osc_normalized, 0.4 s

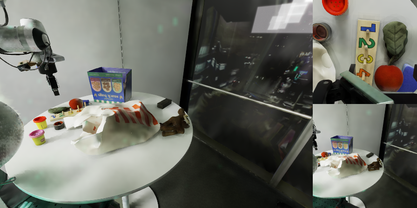R 451 459 142, 2 0 -100, 43 90 1, 88. Camera 33 -321 426, 84 33 -43, 39 -92 4

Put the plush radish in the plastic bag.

[-0.056, 0.155, -0.140, -0.018, -0.015, -0.048, -1.00]
